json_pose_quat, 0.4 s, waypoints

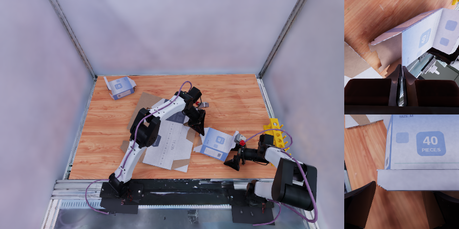R 195 -216 32, 27 86 -44, 92 -36 -14, 87. L 298 -83 78, -29 -64 -71, -24 -67 70, 2. Camera -146 34 953, 53 5 -85, 6 -100 -2
{"right": {"position": [0.195, -0.216, 0.032], "rotation": [0.345, -0.722, -0.448, -0.399], "gripper": 0.087}, "left": {"position": [0.298, -0.083, 0.078], "rotation": [0.370, 0.909, -0.167, -0.092], "gripper": 0.002}}

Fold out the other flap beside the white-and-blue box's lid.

{"right": {"position": [0.226, -0.221, 0.042], "rotation": [0.338, -0.708, -0.454, -0.421]}, "left": {"position": [0.301, -0.086, 0.088], "rotation": [0.376, 0.907, -0.169, -0.082], "gripper": 0.000}}
